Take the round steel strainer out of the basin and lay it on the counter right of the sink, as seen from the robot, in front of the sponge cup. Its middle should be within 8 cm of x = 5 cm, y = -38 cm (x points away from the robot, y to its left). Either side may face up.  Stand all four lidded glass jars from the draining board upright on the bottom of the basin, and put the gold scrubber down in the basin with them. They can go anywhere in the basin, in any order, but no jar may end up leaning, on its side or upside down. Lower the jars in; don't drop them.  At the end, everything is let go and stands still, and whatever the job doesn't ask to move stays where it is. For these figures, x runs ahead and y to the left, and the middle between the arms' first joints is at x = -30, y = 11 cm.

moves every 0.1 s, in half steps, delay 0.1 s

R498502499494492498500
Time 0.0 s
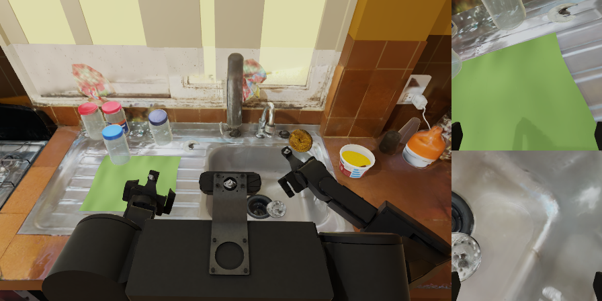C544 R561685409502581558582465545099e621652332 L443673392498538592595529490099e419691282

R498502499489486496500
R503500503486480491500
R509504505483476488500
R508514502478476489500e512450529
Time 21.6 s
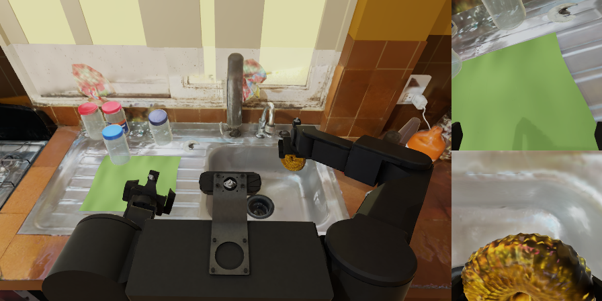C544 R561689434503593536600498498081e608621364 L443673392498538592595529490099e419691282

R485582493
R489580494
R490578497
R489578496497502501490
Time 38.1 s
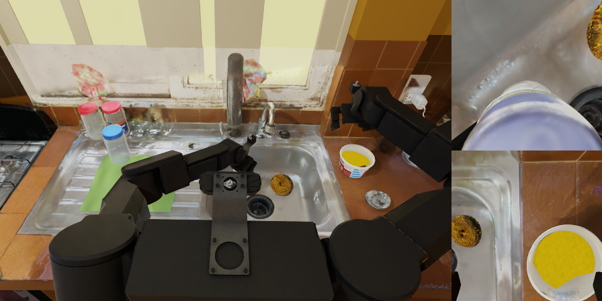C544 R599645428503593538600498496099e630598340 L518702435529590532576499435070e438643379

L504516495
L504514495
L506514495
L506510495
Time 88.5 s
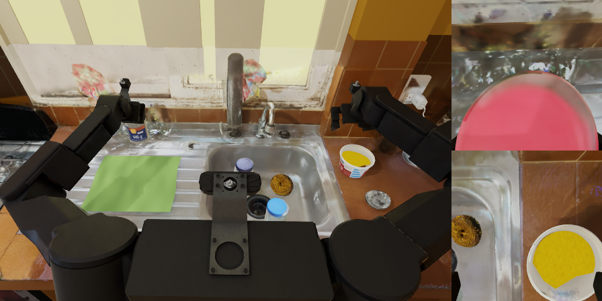C544 R599645428503593538600498496099e630598340 L421651449505575566600499493071e381628351

L566500456501516503490
L562498457502514501490
L563502455499516502490
L564506455499516502490
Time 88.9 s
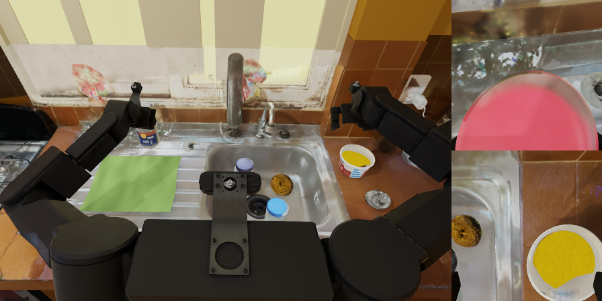C544 R599645428503593538600498496099e630598340 L432649441512574566599499483071e380630350

L564508455499516502490
L566510456499516502490
L571508455499516502490
L575508455499518502490
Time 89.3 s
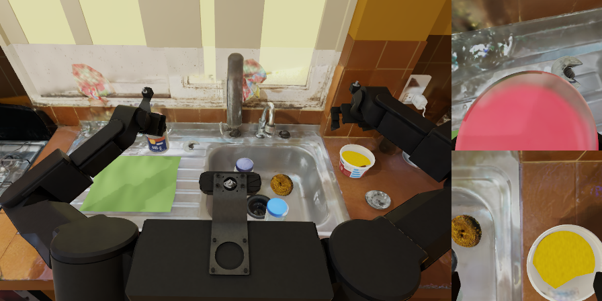C544 R599645428503593538600498496099e630598340 L442649433516574565597500476071e381631350

L578508458500520500490
L578510458498518499490
L577510457498516499490
L576508459500518500490
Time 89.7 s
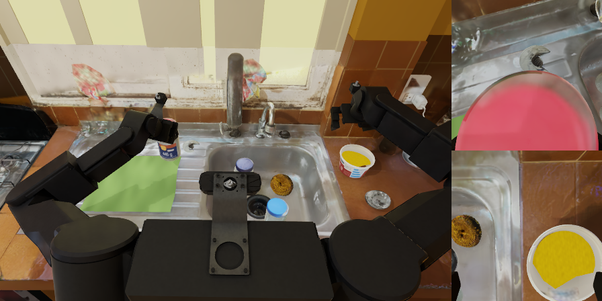C544 R599645428503593538600498496099e630598340 L454649425523574563594500466071e383633352

L578508458500520500490
L575510457499518502490
L574508458500516500490
L577508455498518499490
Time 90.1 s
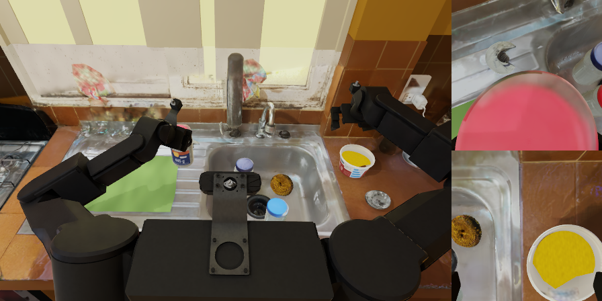C544 R599645428503593538600498496099e630598340 L467650418529574560590500457071e387634356

L577506455500518500490e531496533
L574504458502518501490e531488535
L574500458501520503490
L576498459500518500490
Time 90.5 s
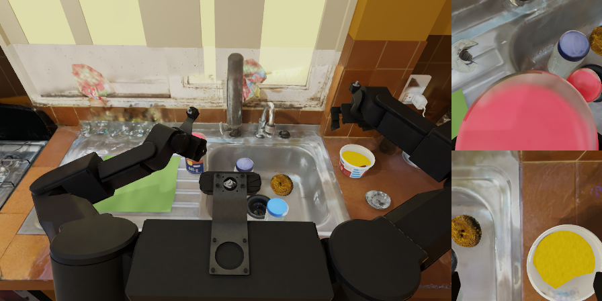C544 R599645428503593538600498496099e630598340 L479650410534575557586500449071e393634361

L576498459500518500490
L575498457503518499490
L574498458503518499490e546482540
L572500458500518500490e547474542
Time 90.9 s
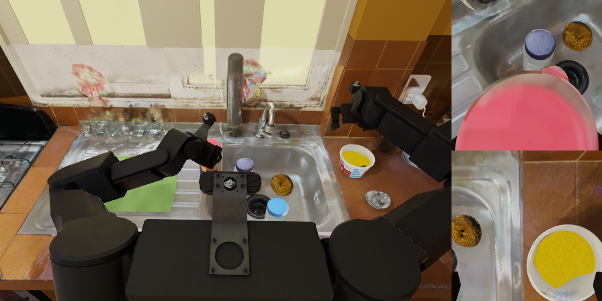C544 R599645428503593538600498496099e630598340 L492651402541574553581498441071e401635367

L570496459503518503490
L570498459504518501490
L573510456500522500490
L570516459500524500490
